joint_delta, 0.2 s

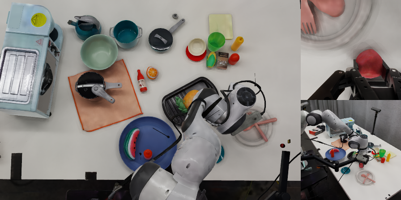R joints -27 38 -10 -99 11 137 -73, 538 -393 34, 0 0 -100, -50 86 0, 43. Camera 302 -82 1384, 21 1 -98, 2 -100 0

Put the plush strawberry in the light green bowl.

R505456495501486452504460
